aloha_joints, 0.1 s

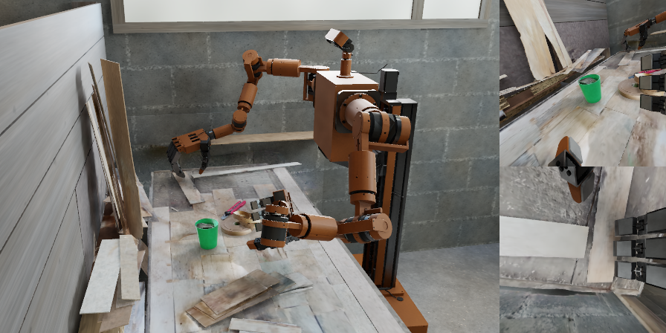R joints 1 66 -42 -88 -17 51 123, 598 -317 49, -30 -8 -95, -77 61 19, 63, tips -132 -47 136, -164 -118 129, -142 -148 127, -118 -174 116. L joints -98 -53 -118 86 -104 -136 -21, 410 438 110, 94 1 -35, 11 -95 29, 121, tips -132 37 143, -216 178 107, -192 209 105, -161 232 94. Camera 564 1836 851, -10 -93 -34, -99 11 0
[-1.709, -0.925, -2.068, 1.492, -1.821, -2.379, -0.369, 1.00, -0.132, 0.037, 0.143, -0.216, 0.178, 0.107, -0.192, 0.209, 0.105, -0.161, 0.232, 0.094, 0.013, 1.155, -0.735, -1.542, -0.292, 0.893, 2.148, 0.55, -0.132, -0.047, 0.136, -0.164, -0.118, 0.129, -0.142, -0.148, 0.127, -0.118, -0.174, 0.116]

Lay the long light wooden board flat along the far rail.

[-1.709, -0.925, -2.068, 1.492, -1.821, -2.379, -0.369, 1.00, -0.132, 0.037, 0.143, -0.216, 0.177, 0.107, -0.191, 0.209, 0.105, -0.160, 0.232, 0.094, -0.065, 1.230, -0.683, -1.621, -0.283, 1.093, 2.143, 0.55, -0.132, -0.047, 0.136, -0.164, -0.118, 0.128, -0.142, -0.148, 0.126, -0.118, -0.174, 0.116]
